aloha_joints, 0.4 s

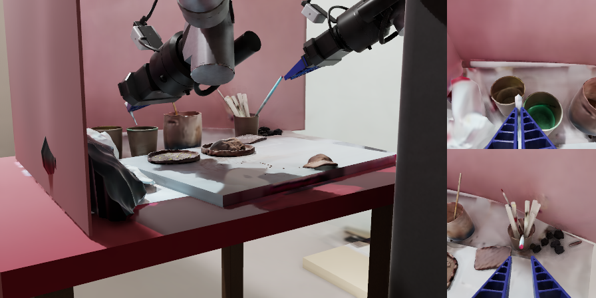R joints -16 -47 55 -107 33 39 -6, 420 -159 163, 85 23 -47, 26 -97 0, 25. L joints -22 33 -54 -77 -53 42 -20, 486 210 113, 92 1 -39, 2 -100 2, 6. Camera -396 696 215, 76 -62 -18, -63 -78 0
[-0.377, 0.583, -0.943, -1.335, -0.924, 0.726, -0.356, 0.06, -0.278, -0.825, 0.964, -1.859, 0.584, 0.679, -0.110, 0.24]

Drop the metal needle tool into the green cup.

[-0.463, 0.447, -0.983, -1.028, -1.286, 0.679, -0.675, 0.00, -0.279, -0.826, 0.964, -1.858, 0.584, 0.679, -0.111, 0.23]
